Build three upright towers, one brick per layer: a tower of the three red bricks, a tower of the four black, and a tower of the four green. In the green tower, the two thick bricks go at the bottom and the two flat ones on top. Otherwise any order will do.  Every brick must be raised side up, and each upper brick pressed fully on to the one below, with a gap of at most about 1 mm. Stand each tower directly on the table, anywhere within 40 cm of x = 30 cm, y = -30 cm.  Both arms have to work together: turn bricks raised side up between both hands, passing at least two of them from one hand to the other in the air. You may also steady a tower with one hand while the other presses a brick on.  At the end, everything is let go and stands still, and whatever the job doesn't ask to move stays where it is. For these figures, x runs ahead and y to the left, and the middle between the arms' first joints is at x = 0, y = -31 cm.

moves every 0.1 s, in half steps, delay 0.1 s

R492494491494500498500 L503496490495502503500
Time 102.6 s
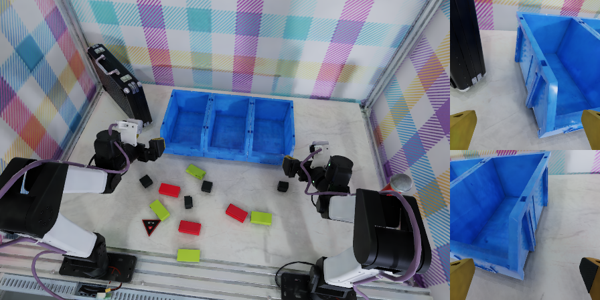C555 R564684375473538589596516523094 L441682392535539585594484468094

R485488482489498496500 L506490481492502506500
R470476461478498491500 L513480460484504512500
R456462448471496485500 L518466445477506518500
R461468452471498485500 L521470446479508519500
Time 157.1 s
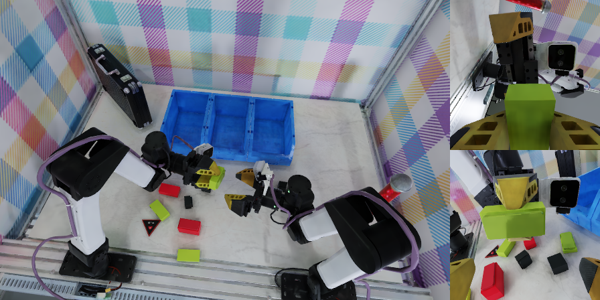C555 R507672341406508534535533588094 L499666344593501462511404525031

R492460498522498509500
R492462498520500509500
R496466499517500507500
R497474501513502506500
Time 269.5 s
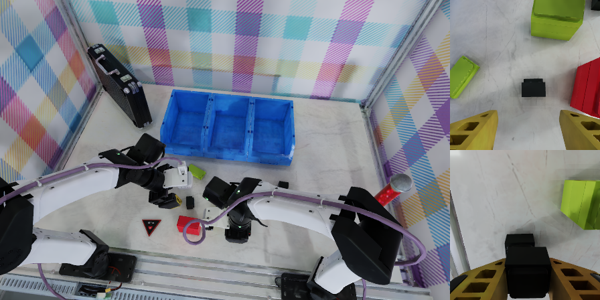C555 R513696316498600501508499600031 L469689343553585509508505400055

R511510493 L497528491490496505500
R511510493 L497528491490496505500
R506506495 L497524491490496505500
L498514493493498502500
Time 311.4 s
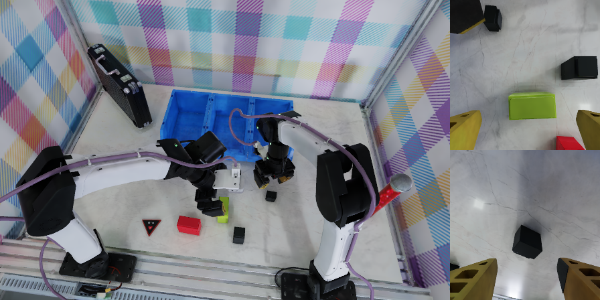C555 R540691352501598481594506534054 L503681336550586496492500400085

R507488490484562491500
R509490490484560491500
R509492490483560493500
R509498486483548493500
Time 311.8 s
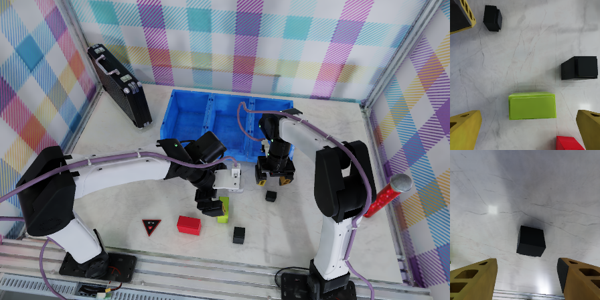C555 R540691353497597476600504503054 L503681336550586496492500400085

R507502485487534494500
R505504485489524494500
R506500487491516495500
R509500486491510495500
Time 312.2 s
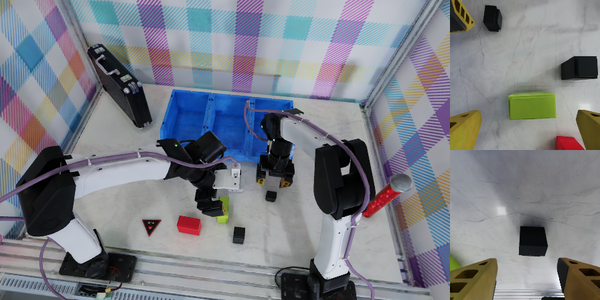C555 R540692352494596474599502487054 L503681336550586496492500400085

R509500486493506496500
R508498488492504498500
R509498486492504498500
R508498488492504498500
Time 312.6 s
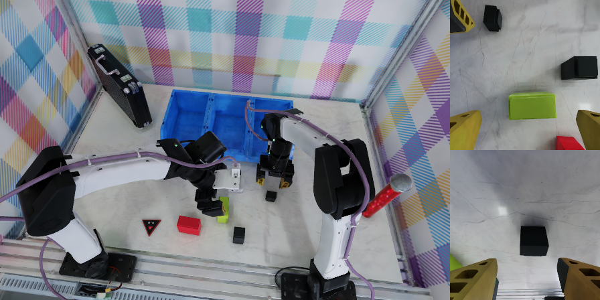C555 R540692352494596474599502485054 L503681336550586496492500400085

R510498488493504496500
R508498488493502496500
R506498489
R504498493
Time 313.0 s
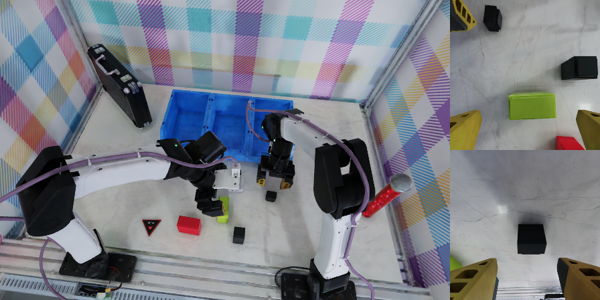C555 R540692351494596472599501483054 L503681336550586496492500400085

hold
hold
hold
hold
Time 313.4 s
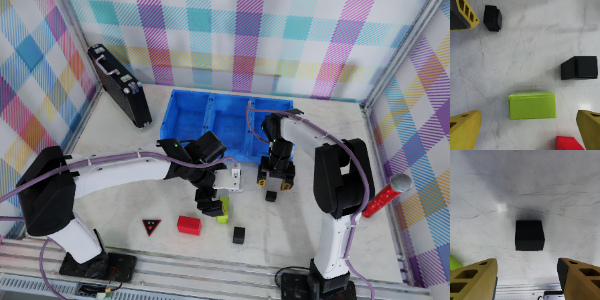C555 R541692350495595470599500483054 L503681336550586496492500400085

hold
R502508501502502501500
R503518497
R502528494
R502536494
R497534501505502504500
R496530507507504504500
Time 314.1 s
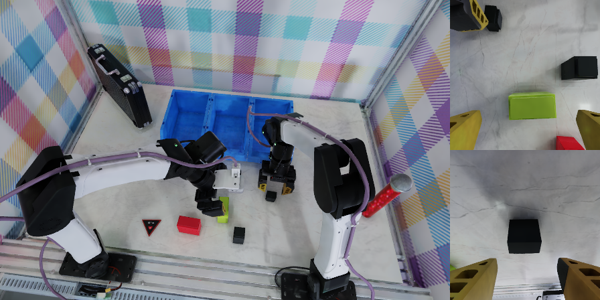C555 R542695348495594467598499482054 L503681336550586496492500400085

R495528509507504504500
R495528509508502502500
R494528506508502502500
R494528506507502504500
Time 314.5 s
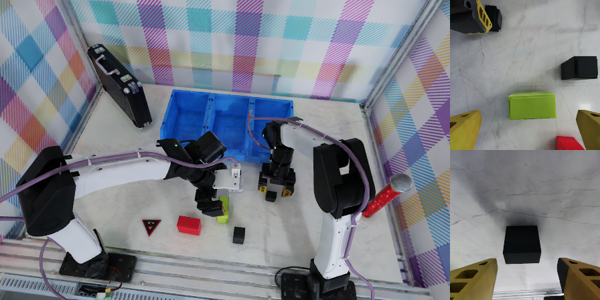C555 R542698347495595468598499481054 L503681336550586496492500400085

R494522506507500504500
R493516508507500504500
R493512510505500504500
R493512508505500504500
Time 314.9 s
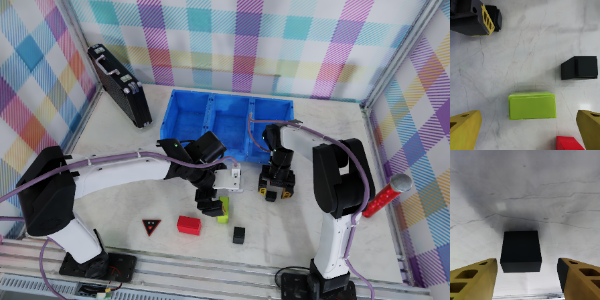C555 R542700347495595469598499481054 L503681336550586496492500400085

R493510508
R493510508505500504500
R494508506
R495506503
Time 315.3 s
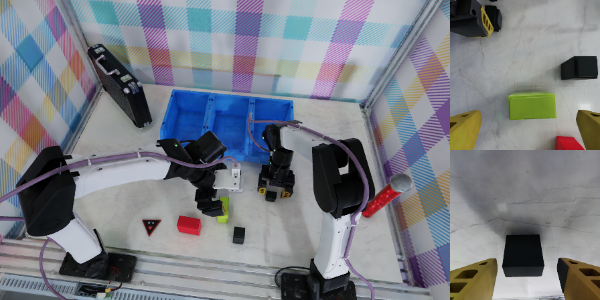C555 R542700348494595470598500481054 L503681336550586496492500400085

R497502501
R497500501
hold
hold
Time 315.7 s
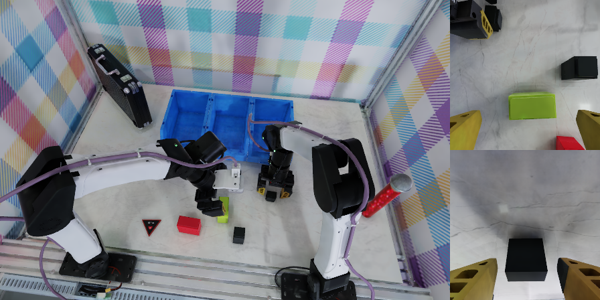C555 R541701348493595471598501481054 L503681336550586496492500400085

hold
R500500500500500500481 L500498500506502500500
R500500500500500500481 L499496497512504502500
R500500500500500500478 L500490494526508504500
R500500500500500500488 L498482493539512504500
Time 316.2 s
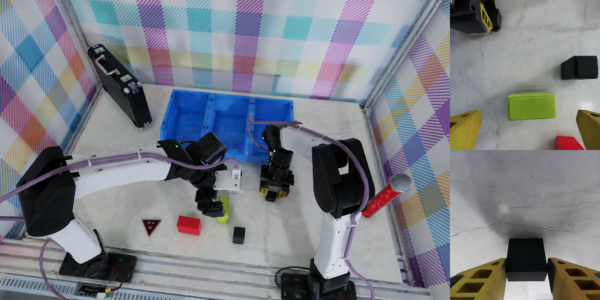C555 R541701348493595471598501481034 L503681336549587497491502400085

R500500500500500500493 L496474492549516505500
R500500500500500500494 L494468494558516504500
R499486504502500501494 L492468498560516502486
R498474506504500501504 L492472499562516503486
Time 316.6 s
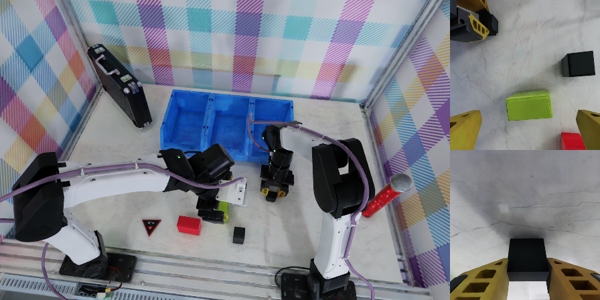C555 R541701348493595471598501481031 L504679332545589510481520404082

R494446506503502503500 L494472505564514504493
R492418506505504506500 L496468507565514502500
R480396496505514518500 L498466508565514500500
R471386480504522527500 L499464510565512500500
